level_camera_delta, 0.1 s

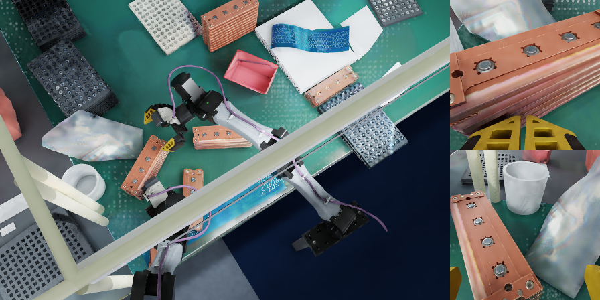R -213 1219 424, -80 33 -49, -55 -9 83, 92. L -228 1279 268, -55 43 72, 80 1 60, 0. Camera 1349, 0 96 29, 100 0 0

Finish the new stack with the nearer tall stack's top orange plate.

R499507484495495497501 L497500502500500500500
